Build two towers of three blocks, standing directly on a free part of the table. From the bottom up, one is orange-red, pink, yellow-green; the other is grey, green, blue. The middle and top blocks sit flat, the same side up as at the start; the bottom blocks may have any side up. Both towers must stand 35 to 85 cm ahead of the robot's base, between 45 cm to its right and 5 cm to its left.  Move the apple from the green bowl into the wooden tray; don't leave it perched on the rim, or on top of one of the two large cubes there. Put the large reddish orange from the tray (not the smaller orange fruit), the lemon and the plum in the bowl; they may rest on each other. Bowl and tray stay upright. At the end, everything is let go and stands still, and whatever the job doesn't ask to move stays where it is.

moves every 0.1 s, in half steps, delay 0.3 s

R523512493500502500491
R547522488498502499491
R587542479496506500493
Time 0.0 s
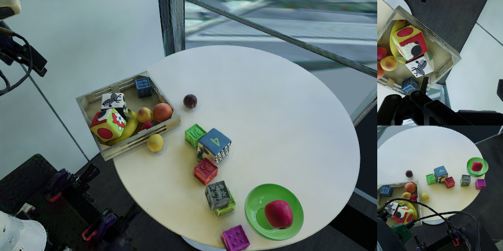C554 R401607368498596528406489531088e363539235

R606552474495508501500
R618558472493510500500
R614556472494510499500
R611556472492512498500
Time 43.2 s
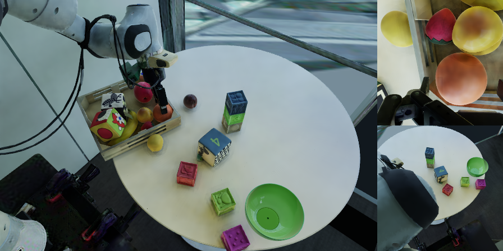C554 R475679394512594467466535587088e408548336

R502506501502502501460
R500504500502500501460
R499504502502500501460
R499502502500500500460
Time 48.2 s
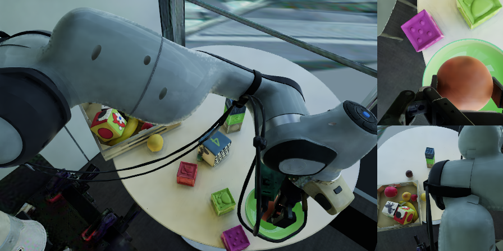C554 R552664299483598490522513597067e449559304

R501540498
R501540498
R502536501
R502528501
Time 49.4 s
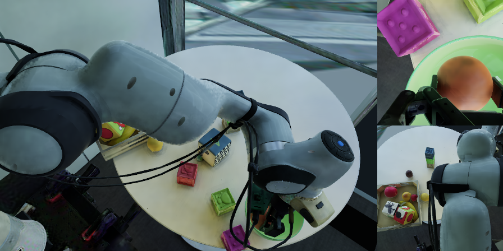C554 R552683299483598490522513597067e453567305

hold
hold
hold
hold
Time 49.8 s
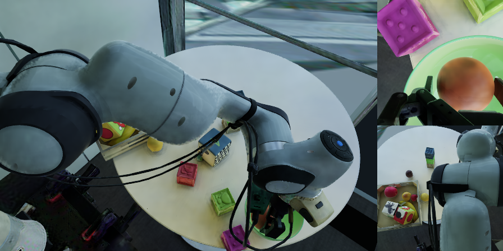C554 R552683299484598490522513597079e453567305

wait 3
R503476502
R509452505
R504420505503494499500
R499410502503486499500
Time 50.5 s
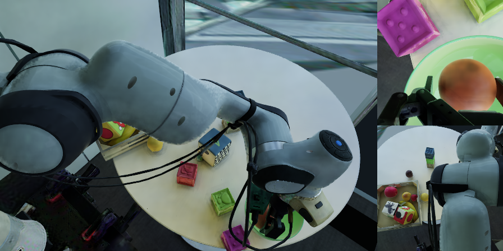C554 R552683299484598490522514597079e453566305

R465422477506470494500
R435436457508456491500
R407476441513450486500
R404504442514446488500
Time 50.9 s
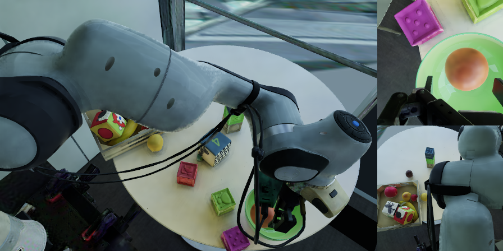C554 R553667299486599490513512598079e448558303

R429550456512454491500
R453570470511462493500
R484562491509476496500
R496544500506488497500
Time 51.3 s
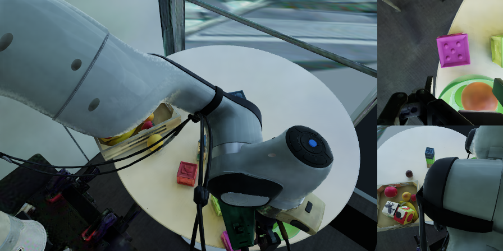C554 R536664287497600495477504597079e435540297

R503516506503494499500
R501504505
hold
hold
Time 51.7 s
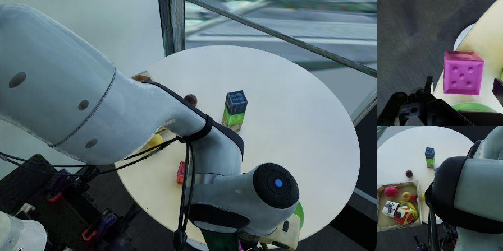C554 R532675284500600499462501592079e435540294

hold
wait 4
R502514501
R502528501
R502538501
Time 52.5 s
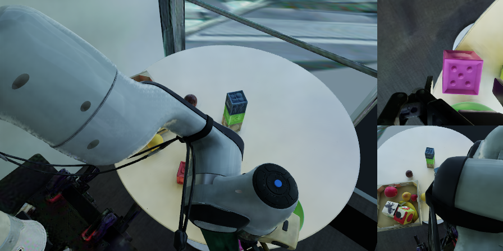C554 R532675285500600499462501592079e436541294

R503536499
R502528501
R503524499
R503518499
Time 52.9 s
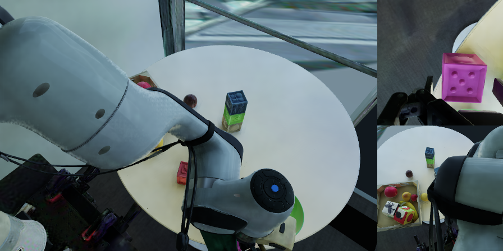C554 R531680285500600500462500592079e438543294

R503512499
R503504499500502500460
R503502499500502500460
R502502501500500500460
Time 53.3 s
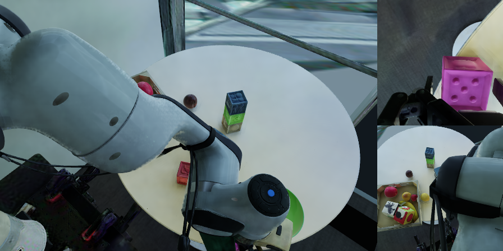C554 R531685285500600500462500592079e440545295

R500504500500500500460
R500502500500500500460
R500504500500500500460
R500504500500500500460
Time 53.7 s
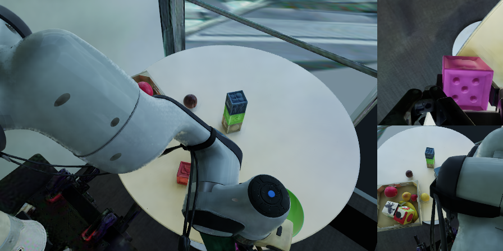C554 R532685285500600500462500593053e441545295

R500504500500500500460
hold
hold
R500478500
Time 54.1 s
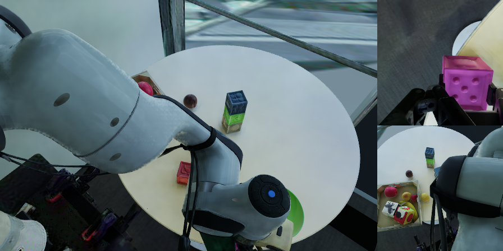C554 R532685285500600500462500593050e440545294

R500452500500502500490
R487408518500514500490
R470386536499522502490
R446400568497528501490
R438426582497532501490
R429458593498534499490
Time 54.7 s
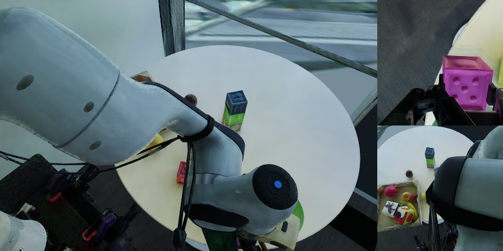C554 R531672287500600501469499595050e434540294

R427468596498538499490
R425484597498536499490
R427494601498534499490
R433512595498528499490
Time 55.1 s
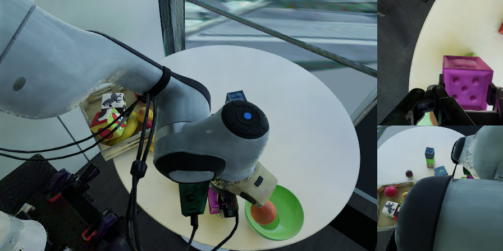C554 R518658306500600501493499600050e418530294

R440522587498524499490
R461530554498516499490
R479530527500508500490
R496518502
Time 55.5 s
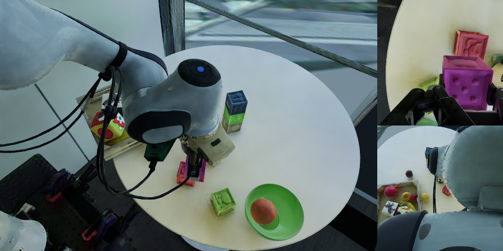C554 R503659328500600500516500599050e410527295

R499504502
R499494502
R500496500
hold
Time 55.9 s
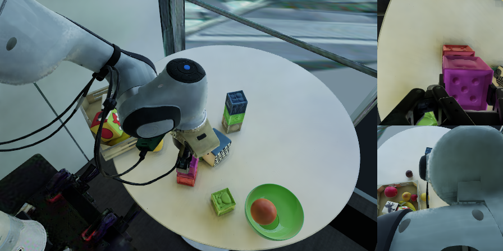C554 R499664333500600500522500598050e410527298

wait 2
R500512500
R502528501500504500490
R502536501
R502534504
